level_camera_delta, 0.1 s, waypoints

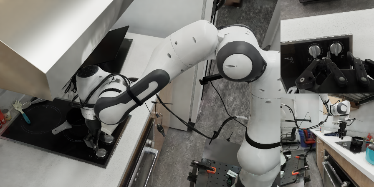R -157 919 747, 2 100 -4, -42 -3 -91, 50. Camera 1176, 0 66 75, 100 0 0

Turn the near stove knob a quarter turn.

R502540502504490502501
